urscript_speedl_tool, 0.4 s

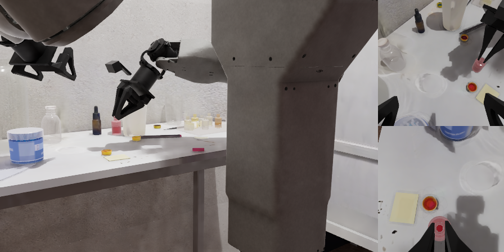R -186 146 994, -54 75 -38, -58 0 81, 10. L -315 42 913, 25 62 75, 95 0 -31, 89. Camera 245, 0 18 98, 100 0 0

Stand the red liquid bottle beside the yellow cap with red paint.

speedl(in_tool([-0.012, -0.004, 0.023, 0.00, 0.00, 0.00]), a=5) # right
rq_move(255) # right
speedl(in_tool([0.000, 0.000, 0.000, 0.00, 0.00, 0.00]), a=5) # left
rq_move(3) # left
